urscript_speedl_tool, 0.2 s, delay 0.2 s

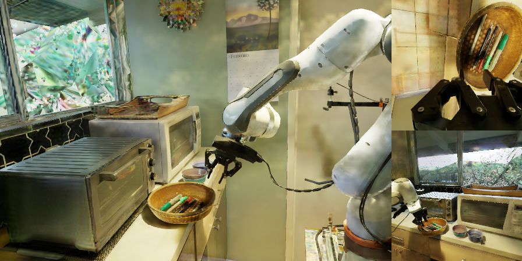R 52 378 878, -38 92 12, -91 -40 15, 41. Camera 741, -1 22 98, 100 5 0

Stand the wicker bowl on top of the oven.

speedl(in_tool([0.025, 0.001, 0.021, 0.00, 0.02, 0.09]), a=5)
rq_move(139)
